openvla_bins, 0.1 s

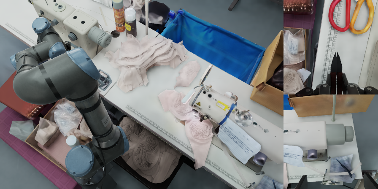R 511 280 726, 31 3 95, 79 55 -28, 88. L -411 -197 1343, 9 34 94, 44 -86 27, 20. Camera 1208, 0 -43 -90

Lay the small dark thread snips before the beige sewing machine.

128 128 128 128 128 128 255 127 130 132 129 130 132 1
